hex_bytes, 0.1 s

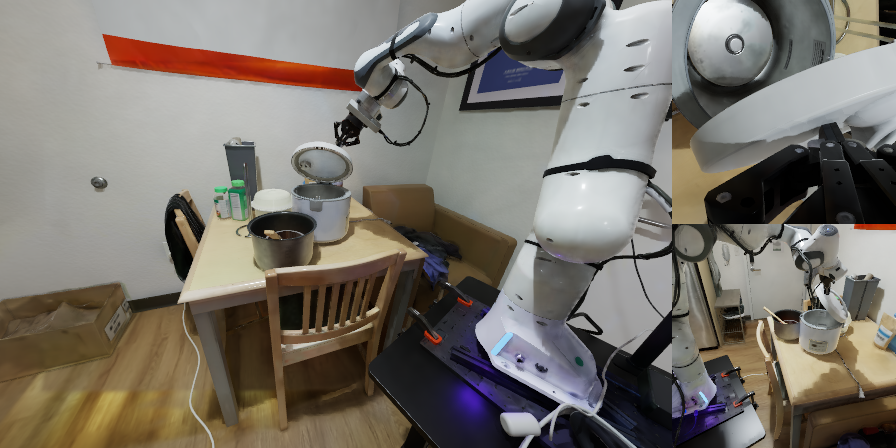R 6 92 931, -55 83 15, -84 -55 -1, 0. Camera 481, 2 42 91, 100 -5 0

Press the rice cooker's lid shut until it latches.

8A67A88D48B583380CFF8
